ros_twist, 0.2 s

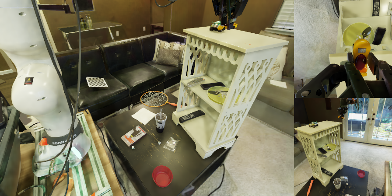R 638 -143 815, 26 -7 -96, 23 97 -1, 27. Camera 83 -496 912, 41 70 -59, 86 -51 -2

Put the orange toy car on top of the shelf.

twist: {linear: {x: 0.197, y: -0.032, z: -0.033}, angular: {x: 0.00, y: 0.01, z: 0.02}}
gripper: {position: 0.000}
